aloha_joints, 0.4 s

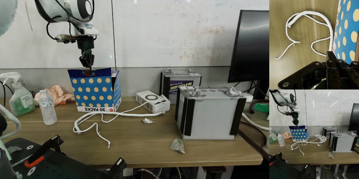R joints 26 15 0 -119 -1 135 96, 518 263 272, -1 0 -100, 93 37 -1, 0. Camera -3 -250 425, 84 42 -34, 44 -90 -1
[0.461, 0.264, 0.008, -2.083, -0.017, 2.349, 1.669, 0.00]

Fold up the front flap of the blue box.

[0.463, 0.402, 0.004, -1.842, -0.015, 2.252, 1.691, 0.00]
